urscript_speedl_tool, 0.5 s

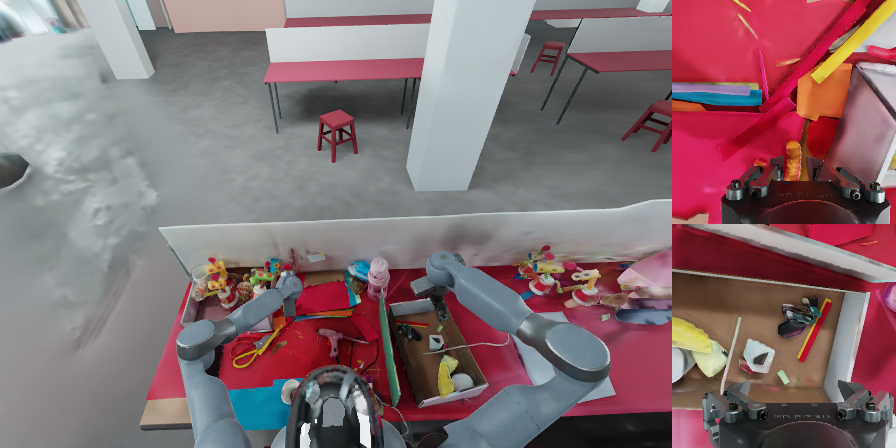R 333 1020 563, 12 99 9, -30 -5 95, 94. L -257 1218 705, -23 92 31, -96 -17 -22, 25. Camera 1245, -1 71 71, 100 2 0

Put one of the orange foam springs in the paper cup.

speedl(in_tool([0.000, 0.000, 0.000, 0.00, 0.00, 0.00]), a=5) # right
rq_move(22) # right
speedl(in_tool([0.011, 0.006, -0.035, 0.00, 0.00, -0.01]), a=5) # left
rq_move(249) # left
